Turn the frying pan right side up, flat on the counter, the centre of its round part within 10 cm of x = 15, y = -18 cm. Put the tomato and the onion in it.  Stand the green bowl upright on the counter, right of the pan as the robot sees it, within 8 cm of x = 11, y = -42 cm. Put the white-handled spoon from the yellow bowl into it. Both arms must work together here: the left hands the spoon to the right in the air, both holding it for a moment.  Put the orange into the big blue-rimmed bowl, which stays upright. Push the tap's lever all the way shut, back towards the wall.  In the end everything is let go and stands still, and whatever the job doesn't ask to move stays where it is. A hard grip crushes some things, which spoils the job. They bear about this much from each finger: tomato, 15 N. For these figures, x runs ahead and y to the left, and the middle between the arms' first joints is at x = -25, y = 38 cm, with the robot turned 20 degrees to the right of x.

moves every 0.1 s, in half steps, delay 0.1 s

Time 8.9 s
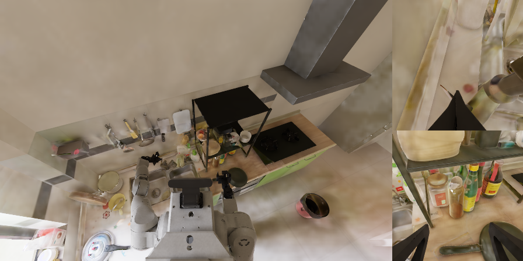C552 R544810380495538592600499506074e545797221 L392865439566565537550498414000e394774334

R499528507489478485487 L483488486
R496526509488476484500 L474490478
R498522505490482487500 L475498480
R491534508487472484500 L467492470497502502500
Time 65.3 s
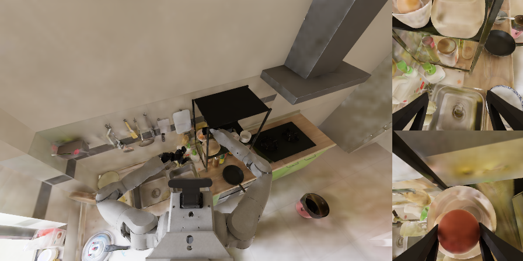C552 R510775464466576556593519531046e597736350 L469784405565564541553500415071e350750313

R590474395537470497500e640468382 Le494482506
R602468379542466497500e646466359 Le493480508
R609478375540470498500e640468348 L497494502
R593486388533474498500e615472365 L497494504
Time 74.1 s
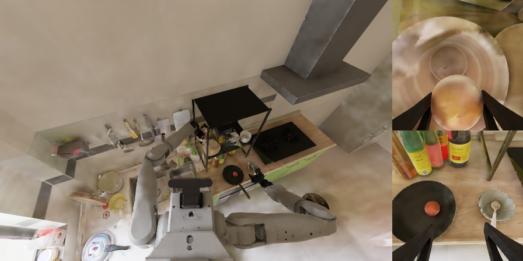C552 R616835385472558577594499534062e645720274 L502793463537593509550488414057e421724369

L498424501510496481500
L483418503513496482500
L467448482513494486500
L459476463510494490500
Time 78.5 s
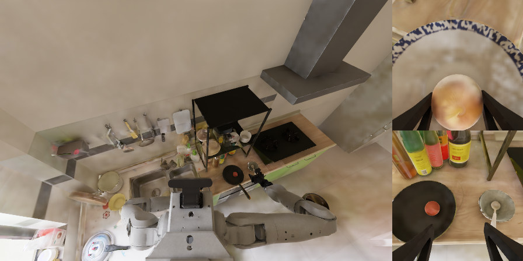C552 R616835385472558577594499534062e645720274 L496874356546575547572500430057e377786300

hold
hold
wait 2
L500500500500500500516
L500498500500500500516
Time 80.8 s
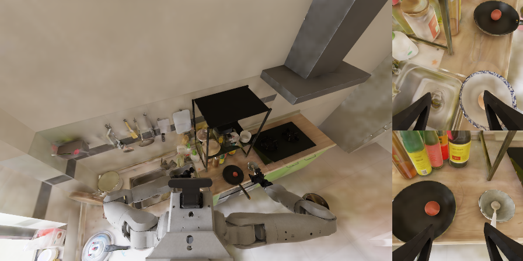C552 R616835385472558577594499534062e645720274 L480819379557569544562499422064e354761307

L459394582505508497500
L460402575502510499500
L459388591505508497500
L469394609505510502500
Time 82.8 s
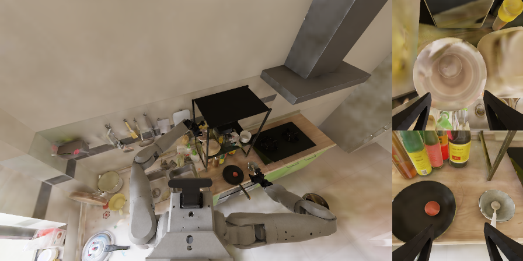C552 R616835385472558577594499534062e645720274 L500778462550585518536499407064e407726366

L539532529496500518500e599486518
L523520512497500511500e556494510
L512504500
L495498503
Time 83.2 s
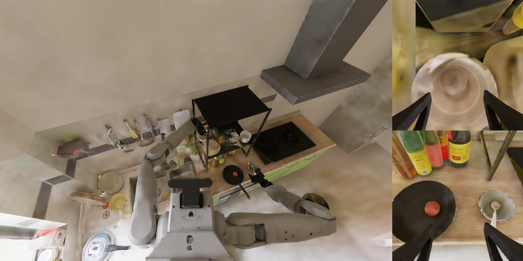C552 R616835385472558577594499534062e645720274 L508783466543589515534500406064e422723370

L484500509
L490502506
hold
hold
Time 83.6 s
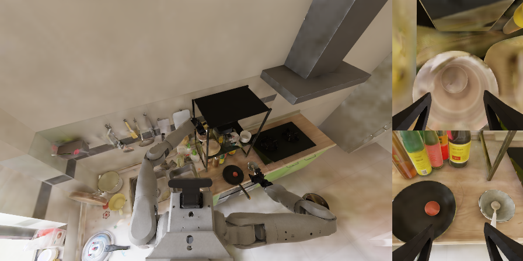C552 R616835385472558577594499534062e645720274 L507783467542589515535499406064e423723370

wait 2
L502518503498492505500
L501536506496484509500
L507548505495480512500
L517558497492480511500
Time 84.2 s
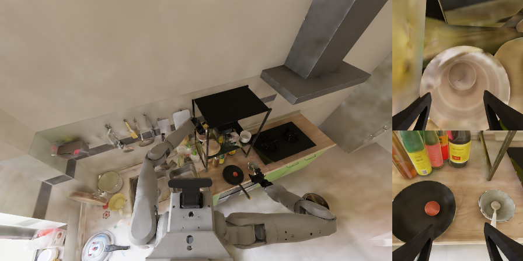C552 R616835385472558577594499534062e645720274 L504785470536591519543501410064e425724370

L519556496494486506500
L519548496497494502500
L511540499
L505540504
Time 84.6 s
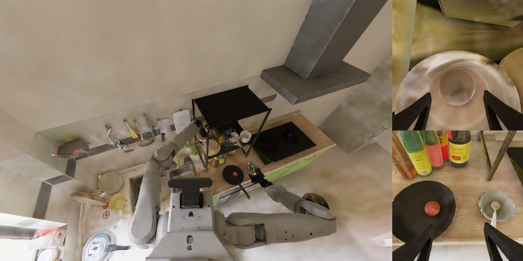C552 R616835385472558577594499534062e645720274 L508795469531593518550500413064e433729369

L504538503
L506538499
L507524496
L509514495
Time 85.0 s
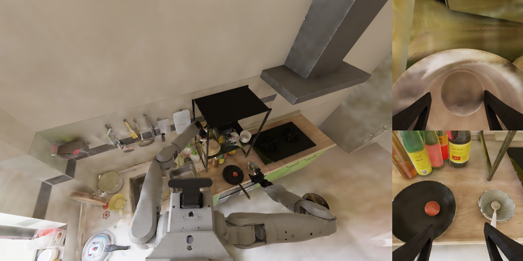C552 R616835385472558577594499534062e645720274 L507800471531593518551500414064e437731368

L501506497
hold
hold
L498504501
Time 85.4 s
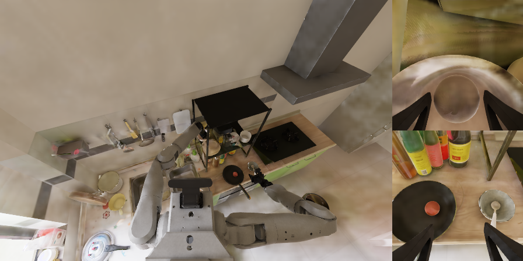C552 R616835385472558577594499534062e645720274 L509801470531593518551500414064e438732368

hold
hold
hold
hold
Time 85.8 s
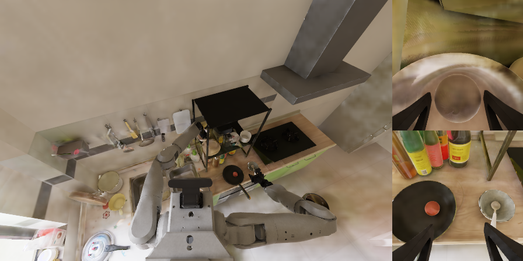C552 R616835385472558577594499534062e645720274 L509802470531593518551500414064e438732368

L500500500500500500482
L500500500500500500482
L500500500500500500492
L500500500500500500494
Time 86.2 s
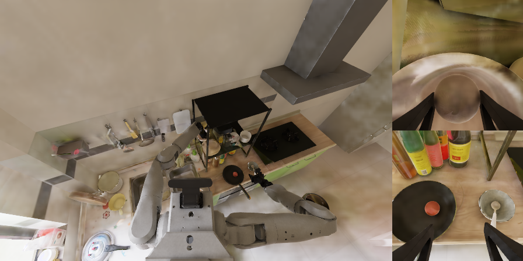C552 R616835385472558577594499534062e645720274 L509802470531593518551500414053e438732368

L500500500500500500494
L500498500500500500494
L500498500500500500504
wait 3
L500478500501500497500
L500458500503500494500
L496428500507500487500
L490404506509498483500
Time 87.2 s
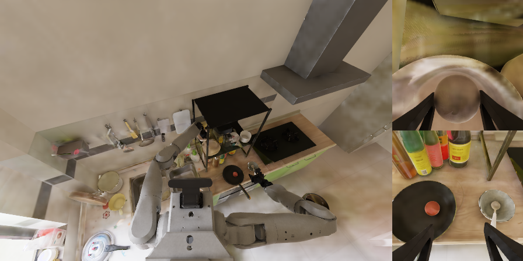C552 R616835385472558577594499534062e645720274 L510798468534592519550500413053e434731368

L481398504510498485500
L481406499508498486500
L475440475507498487500
L467470457506498490500
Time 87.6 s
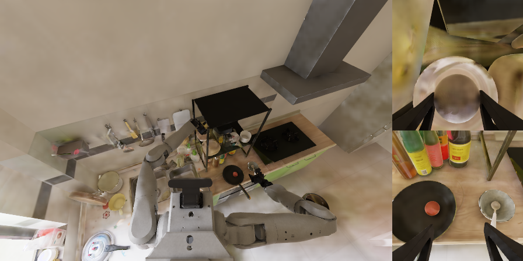C552 R616835385472558577594499534062e645720274 L508780469542587526551501414053e419729368

L458496437503498489500e392518471
L445516430502496492500e388520464
L437508428504496491500
L438494427506496490500
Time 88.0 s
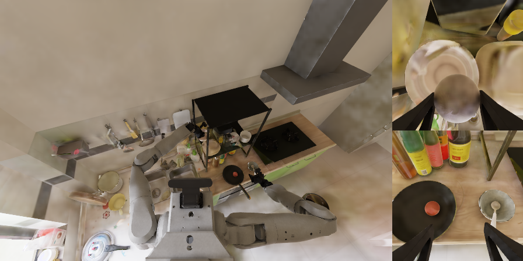C552 R616835385472558577594499534062e645720274 L501778457548583530553500415053e400732362

L438496418507496487500
L438502409507498487500e387512433
L433504397506496485500e382502424
L423502392508496486500e377502411
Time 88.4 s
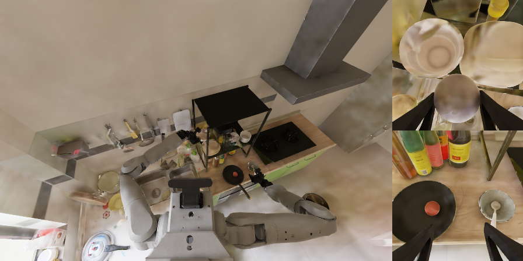C552 R616835385472558577594499534062e645720274 L492776443553577535554500416053e382738353

L431502381511496482500e381512397
L438518361509496483500e385516385
L471552349507500487500e415530397
L500584344501502490500e441542411
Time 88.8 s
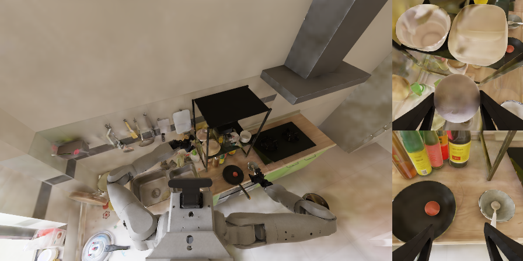C552 R616835385472558577594499534062e645720274 L481777423559569542557502418053e363740337

L534604360497506495500
L559602384496508497500
L575586408498508497500
L579576419501508497500
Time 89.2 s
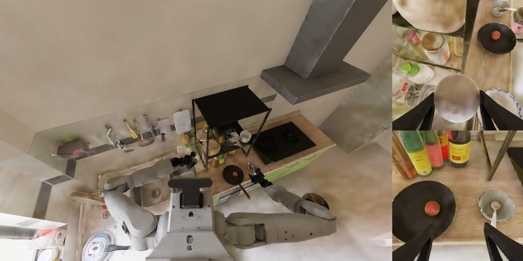C552 R616835385472558577594499534062e645720274 L486799397561569540555500416053e358749325

L590584431499506498500
L600588442497506499500
L618582466496506500500
L627574489e612582524
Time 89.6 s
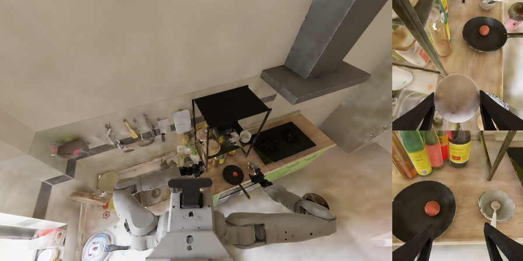C552 R616835385472558577594499534062e645720274 L503816385562569537551500414053e369761327

L633566508498502501500e628578524
L641570515497500502500e641572527
L651580512496502505500e654564529
L661584513e667558528
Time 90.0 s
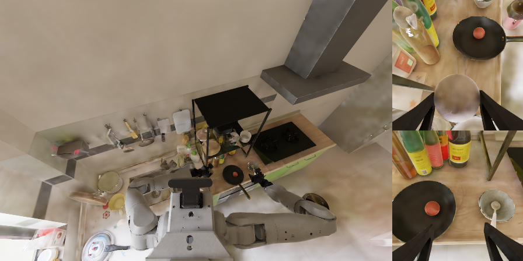C552 R616835385472558577594499534062e645720274 L522827387561570536551500414053e388772331

L672588516496502505500e681552525
L680592514496502505500e693546518
L681594513496500505500e701538511
L679594512e703532503
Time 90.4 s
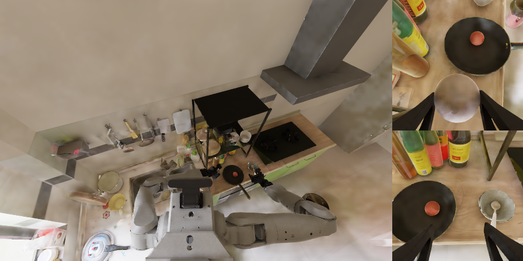C552 R616835385472558577594499534062e645720274 L539838390559573536551501414053e406779334

L646574508e665522500
L631574505497502502500e655516494
L617578504e646512487
L593576503e624508484
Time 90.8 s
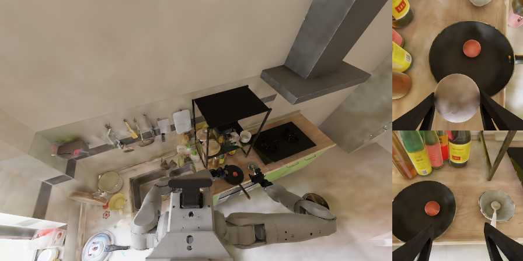C552 R616835385472558577594499534062e645720274 L559851393557574535552501414053e431782334

L572572501e604506481
L547566499
L531556499
L519550501
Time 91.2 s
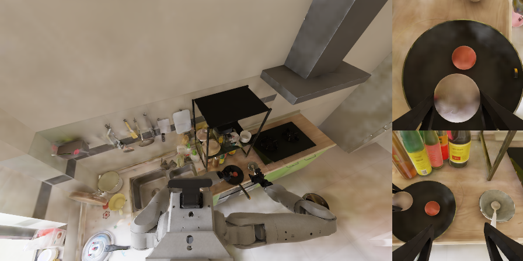C552 R616835385472558577594499534062e645720274 L571865394558574534551500414053e449783331

L514546504
L512534500
L511524499
L515506494
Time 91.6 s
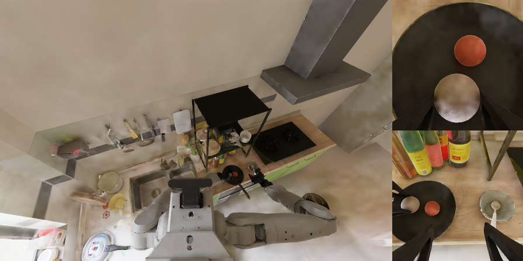C552 R616835385472558577594499534062e645720274 L571875396556575535552501415053e457783329

L515496494
L510494497
L505498497
L503498498
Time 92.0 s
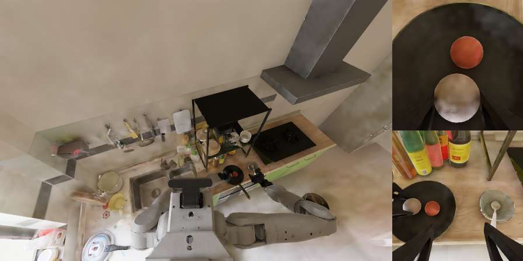C552 R616835385472558577594499534062e645720274 L573875395557575535552500414053e459783328

L503498498
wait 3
L502498499500500500516
L500498500498500501516
L500500500498500501510
hold
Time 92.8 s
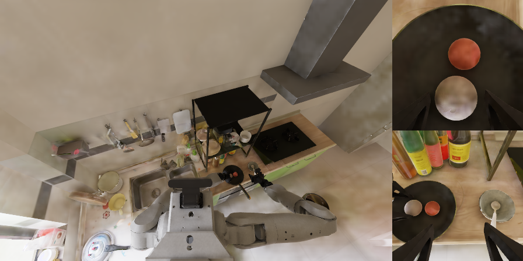C552 R616835385472558577594499534062e645720274 L573875395558574534551500414067e459783328

hold
hold
L493492499
L489480497
L487466493
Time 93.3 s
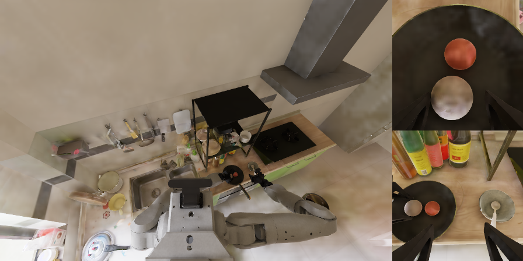C552 R616835385472558577594499534062e645720274 L574874393558575533550499413067e458783328

L474464499
L469462501
L468460500
L469454497e443510500
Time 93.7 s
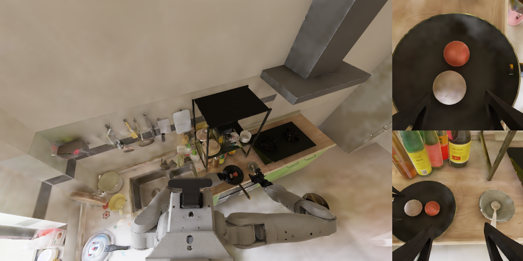C552 R616835385472558577594499534062e645720274 L571866391558575533550499413067e448784330

L467452493e443510497
L454448491
L440450479
L430448482
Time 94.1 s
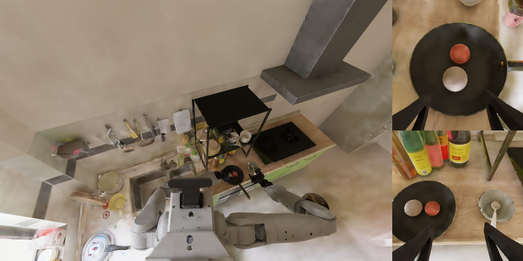C552 R616835385472558577594499534062e645720274 L565854389558574533550500413067e437785331

L428446490
L438452491
L446458489
L458472491
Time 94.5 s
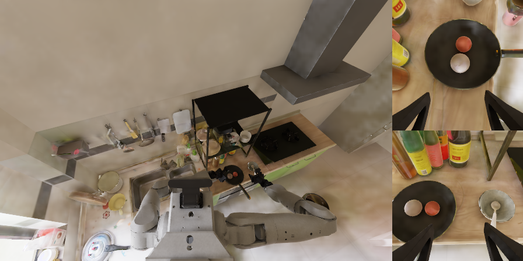C552 R616835385472558577594499534062e645720274 L553844386558575533550500414067e421785331

L469478494
L485490497
L495498498
hold
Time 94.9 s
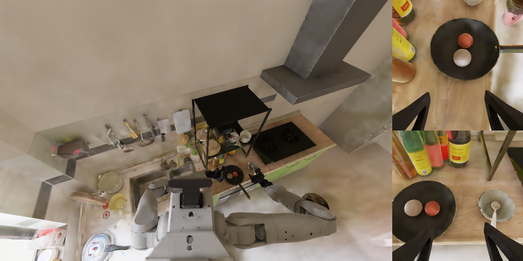C552 R616835385472558577594499534062e645720274 L548839385558575533550500413067e415784330

hold
hold
hold
hold
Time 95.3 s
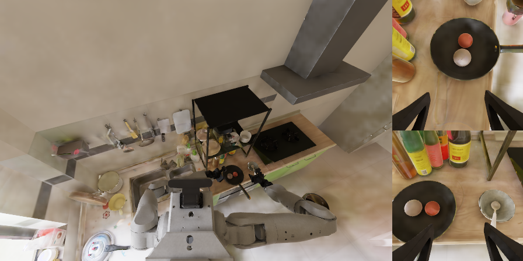C552 R616835385472558577594499534062e645720274 L548840385558575533550500414067e415784330

hold
hold
hold
hold
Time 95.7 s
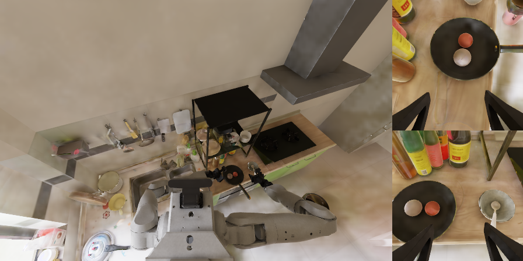C552 R616835385472558577594499534062e645720274 L548840385558575533550500414067e415784330

hold
hold
hold
hold
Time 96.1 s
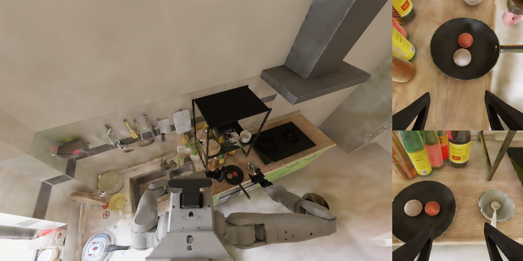C552 R616835385472558577594499534062e645720274 L548840385558575533550500414067e415784330

done
